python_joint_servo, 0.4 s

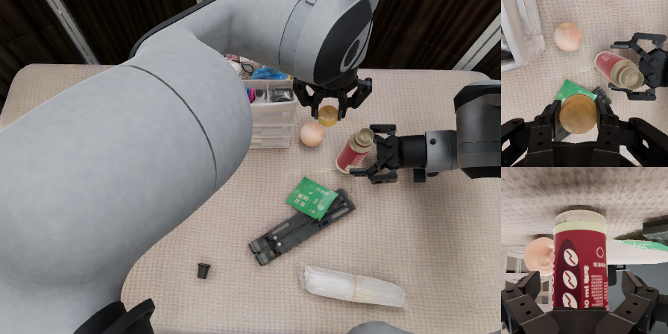R joints -50 34 19 -125 54 109 -18, 465 -301 66, 16 91 -37, -99 17 0, 82. L joints -48 21 8 -95 -12 115 -70, 479 -205 256, -10 -10 -99, -17 -98 12, 35. Camera 140 -47 839, 37 -1 -93, -5 -100 -1
right.servo_j([-0.869, 0.593, 0.323, -2.178, 0.939, 1.907, -0.323])
right.gripper.move(0.082)
left.servo_j([-0.834, 0.369, 0.146, -1.651, -0.217, 2.000, -1.215])
left.gripper.move(0.035)

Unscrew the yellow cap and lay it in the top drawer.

right.servo_j([-0.899, 0.567, 0.312, -2.161, 0.911, 1.862, -0.305])
left.servo_j([-0.772, 0.216, 0.170, -1.836, -0.252, 2.043, -1.106])
left.gripper.move(0.000)
